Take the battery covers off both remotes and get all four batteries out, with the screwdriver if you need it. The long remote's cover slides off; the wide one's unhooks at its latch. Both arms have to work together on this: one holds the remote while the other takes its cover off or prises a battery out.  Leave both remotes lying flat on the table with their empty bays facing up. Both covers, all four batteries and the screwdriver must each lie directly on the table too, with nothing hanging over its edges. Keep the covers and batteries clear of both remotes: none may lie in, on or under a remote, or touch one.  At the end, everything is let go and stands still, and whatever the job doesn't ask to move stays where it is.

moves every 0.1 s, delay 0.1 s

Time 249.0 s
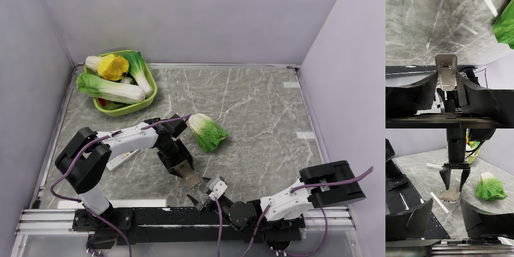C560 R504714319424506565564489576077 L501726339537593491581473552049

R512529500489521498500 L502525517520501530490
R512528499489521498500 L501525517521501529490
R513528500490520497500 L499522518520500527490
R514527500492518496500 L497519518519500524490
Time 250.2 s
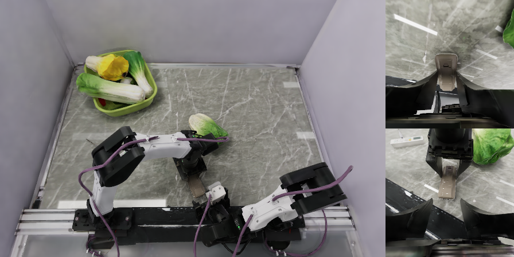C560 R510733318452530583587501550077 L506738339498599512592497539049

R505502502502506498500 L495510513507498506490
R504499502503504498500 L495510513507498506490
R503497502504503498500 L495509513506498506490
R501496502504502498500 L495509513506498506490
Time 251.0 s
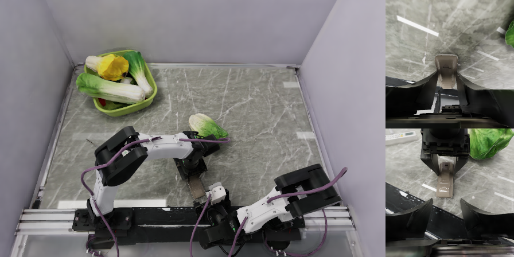C560 R511734318456532584589501546077 L506739339496599513592499539049

R501498502503501499500 L494505511506498504490
R501499502 L494505510506498504490
L494505510506498504490
L495505510506498504490
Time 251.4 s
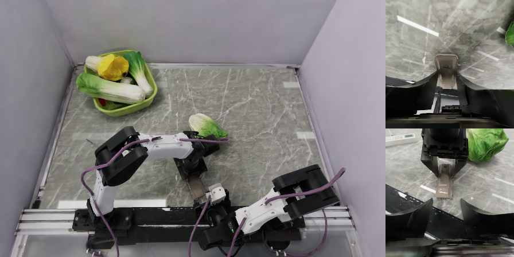C560 R511734319458529586589498545077 L506739339496599513592499539049

L494505510506498504490
L494505510506498504490
L494505511506498504490
L494505510506498504490
L494505510506498504490
L495505510506499504490
R496502496500502501500 L494505510506498504490
R492505491500503501500 L494505511506498504490
R489509500500503500500 L494505511506498503490
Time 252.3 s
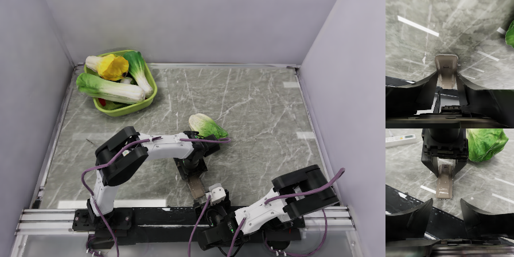C560 R511734318458529586590499544077 L506739339495599513592499539049

R491511513 L494505510506498503490
R496511521 L497503505503499502490
R497512522 L500500499500500500490
R497513514 L500500500500500500514
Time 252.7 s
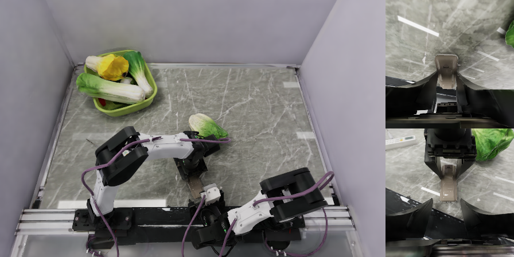C560 R507736321460528587591500541077 L506739339495599513592499539049

R497512509499498498500 L500500500500500500513
R498509504498498498500 L500497501500500500511
R501508502497498498500 L500491501
R503508501497498497500 L500485501
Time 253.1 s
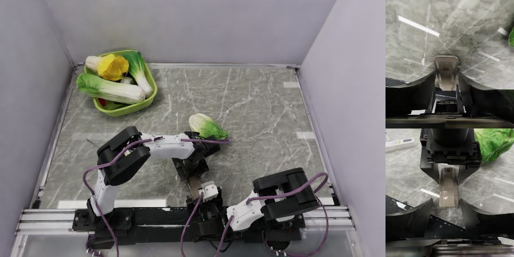C560 R505737324460526588591501541077 L506741340494599512592500539061

R505509501497498496500 L500482501
R506509501497498496500 L501476501
R506510501497498496500 L501470501501501498500
R506508501498498496500 L501465501502502498500
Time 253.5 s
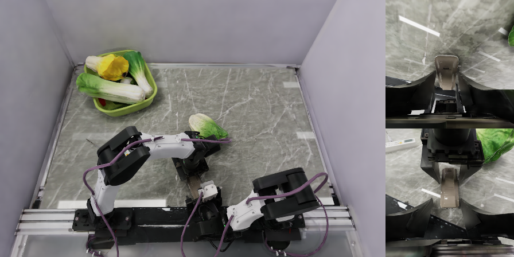C560 R505738324460527587591500542077 L506739340494599512592501539061

R503505500 L500463500502502498500
R501503499 L499459500502503497509
L500457501502503497509
L500462500504511495507
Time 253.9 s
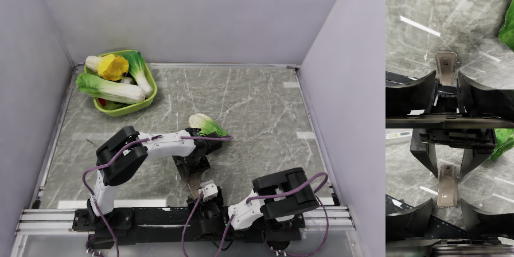C560 R506739324459529586590499543077 L506735340493599512592501539066

L500469499505518494500
L499476498506525494500
L499480498507530493500
L499485497508532494500
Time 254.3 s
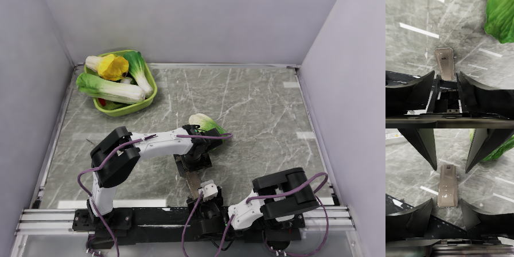C560 R506739323459529586590499543077 L507730340499599516597497525069

L500487498508533493500
L503486499509533492500
L505485500509534491500
R501500500500501500461 L506484500509534491500
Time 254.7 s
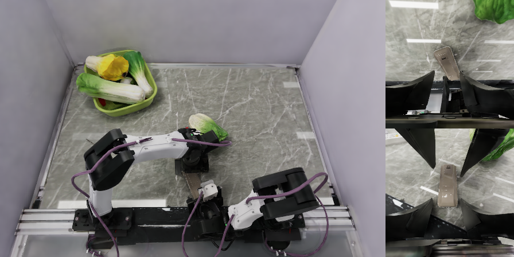C560 R506739323459529586590499543077 L505730340506598519600494501069

R501500500500501500461 L507484499509534490500
R501500500500500500471 L507485498508534490500
R501500500500500500490 L508485497507534490500
R500500500500500500490 L509484497507535490500
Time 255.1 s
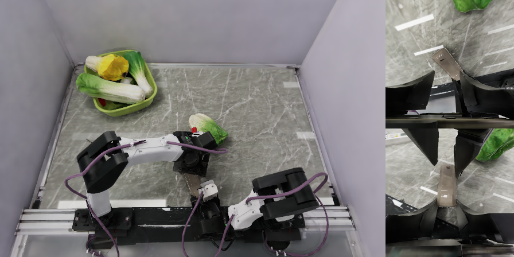C560 R506739324459529586590499543049 L505730340515596522596491473069

R500500500500500500490 L510484497508535489500
L509485497508535489500
L509484497508535488500
L510483497508535488500
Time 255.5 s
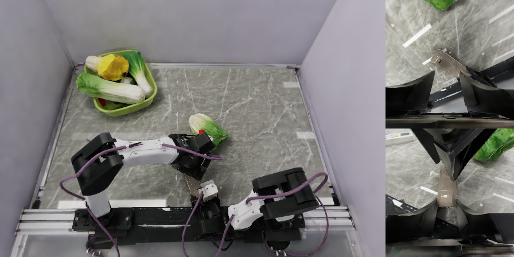C560 R506739324459529586590499543049 L505731340525595520584489447069

L510483497508535488500
L510483497508535488500
L510484498508535488500
L510486499507532488500
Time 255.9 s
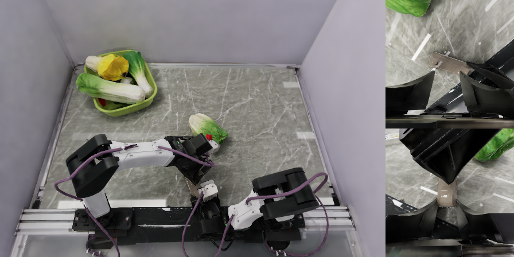C560 R506739324459529586590499543049 L506730339535592515562488423069

L509487500507530488500
L508490501505523489500
L507492500504517490500
L507491500503511491500
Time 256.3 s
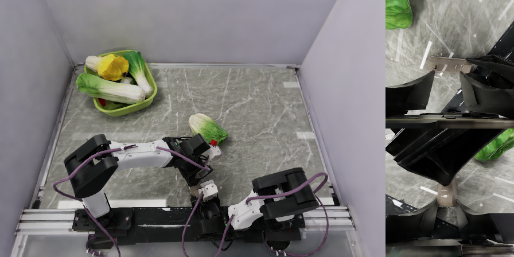C560 R506739324459529586590499543049 L506732339540591510546489412069

L507493501503508491500
L506494501502506492500
L506497501502505492500
L506496500501504493500
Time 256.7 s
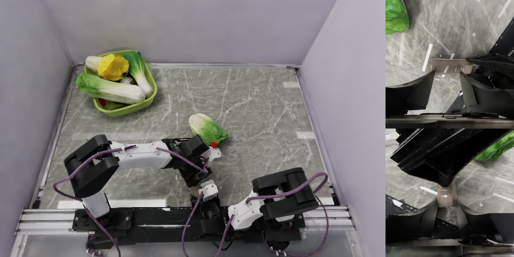C560 R506739324459529586590499543049 L506733339543590509541490410069

L506495500501504493500
L505493500501504494500
L505493500500504494500
L504493499500504495500
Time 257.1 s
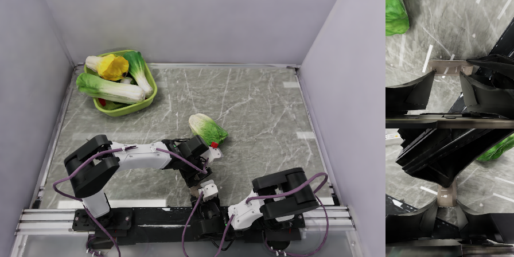C560 R506739324459529586590499543049 L507734339544589510541490409069

L504493499500504495500
L503494500500504495500
L502493500500502496500
L502493501501501496500
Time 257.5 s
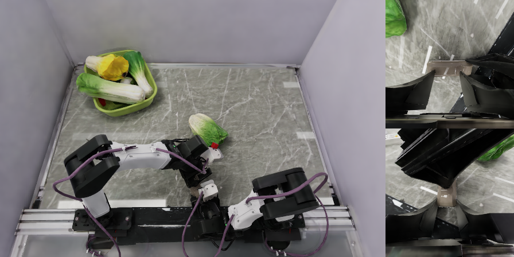C560 R506739324459529586590499543049 L507734339546589507538488408069

L503492501501501497500
L502494501
L501498500
hold
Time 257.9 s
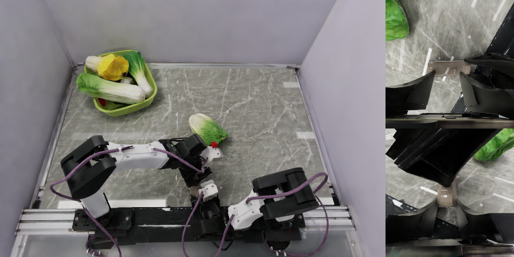C560 R506739324459529586590499543049 L508732339549587508537487408069

hold
L499502501
L498503501
L497504501
L496505500
L496505500
L497504499
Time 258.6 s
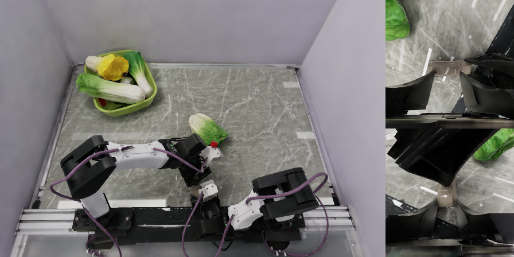C560 R506739324459529586590499543049 L507732339549587508537487408069

L498502500
L499502500
L499502499
L498502499
L499502499
hold
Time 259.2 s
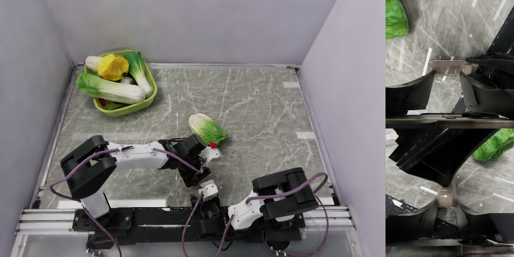C560 R506739324459529586590499543049 L507733339548587508537488408069

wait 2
L500501500
L500503500
L500504500
L500506500
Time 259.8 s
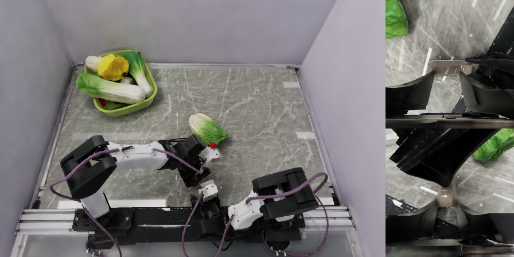C560 R506739324459529586590499543049 L507733339549587508537488408069

L500507500
L500508500
L499508499
L499507499
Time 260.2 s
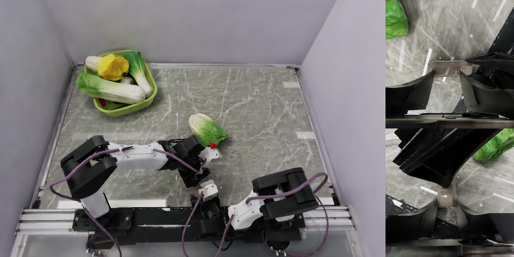C560 R506739324459529586590499543049 L507734339549587508537488408069

L499507499
L499506499
L499506499
L499506499
L498506499
L498505499
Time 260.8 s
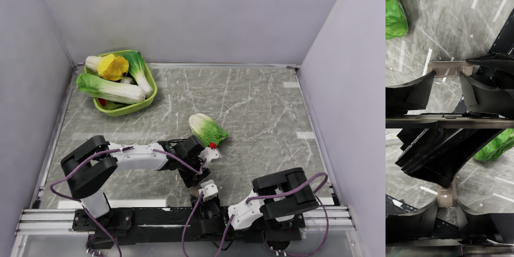C560 R506739324459529586590499543049 L507735339549587508537488408069

L499503499
hold
L501500498
L502498496
L502498496
L502498497
L501498498
L501498498
L501498498
L501498498
L501498498
L501498498
L501498499
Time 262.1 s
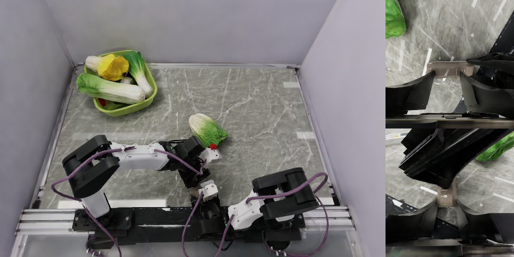C560 R506739324459529586590499543049 L507735339549587508537488408069

L500498500
L500498500
L500498500
L500498500
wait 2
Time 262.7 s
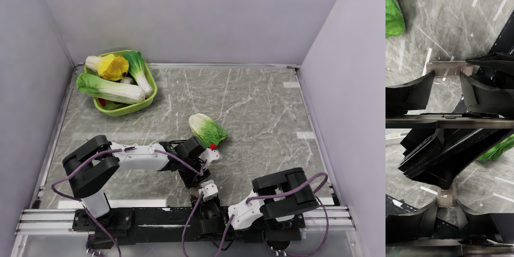C560 R506739324459529586590499543049 L507735339548587508537488408069

hold
hold
L501499499
L502499498
L502499496
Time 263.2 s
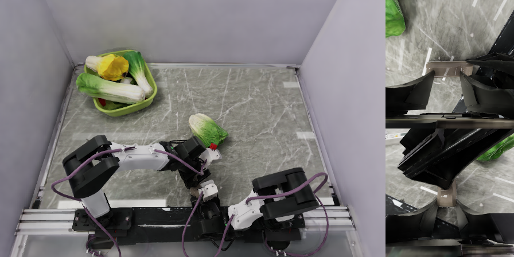C560 R506739324459529586590499543049 L507735339548587508537488408070

L503499495
L503499495
L503499496
L502498496
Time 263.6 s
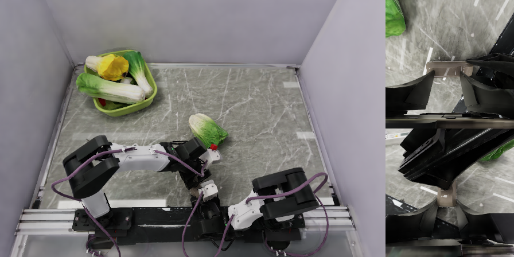C560 R506739324459529586590499543049 L507735339547588510538490408070

L502497496
L502496496
L501496496
L501495496
L501494496
L501494496
L500493496
L501493496
L501493496
L501493496
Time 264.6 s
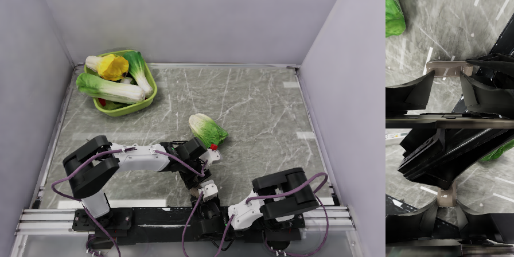C560 R506739324459529586590499543049 L507735338547588509538489408070

L501494496
L501494496
L501495497
L502497497
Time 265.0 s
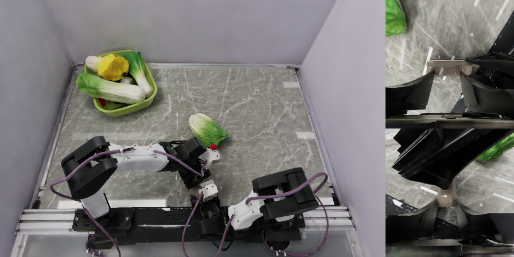C560 R506739323459529586590499543049 L507734338547588510538489408070

L502500498
L502501498
L502500498
L502501498
L502501498
L502501498
L502500499
L502500499
L502500499
L502500499
hold
L501499501
L501498501
L501498502
L500497503
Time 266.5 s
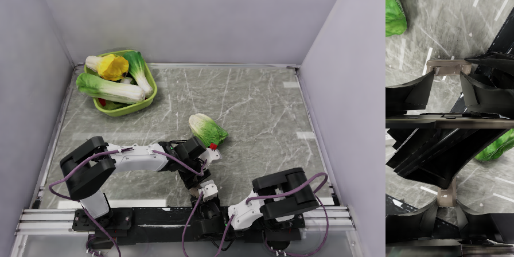C560 R506739323459529586590499543049 L507733338548587509538489408071

L500496504
L500497504
L500497504
L500498504
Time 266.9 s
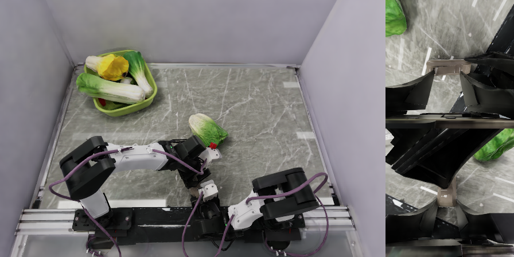C560 R506739323459529586590499543049 L507733338548587508538487408071

L500498504
L500498504
L500498504
L500499504
L500499504
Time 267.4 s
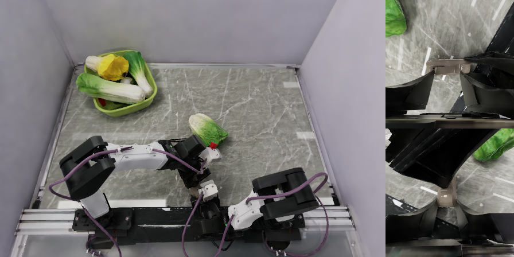C560 R506739323459529586590499543049 L507733338548587507537487408071

L500499504
L500499503
L500499503
L500499503
L500499503
L499499505
L499499507
L498499508
L498499509
L498500509
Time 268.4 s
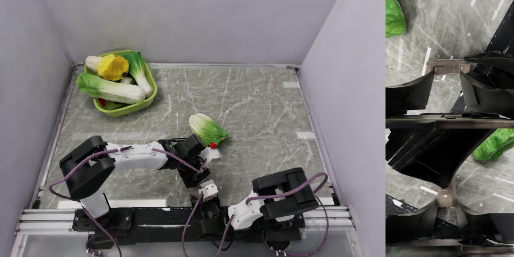C560 R506739323459529586590499543049 L507732338549587506537486408071

L498500508
L496502509503499502500
L495503509504499503500
L494503510504498503500
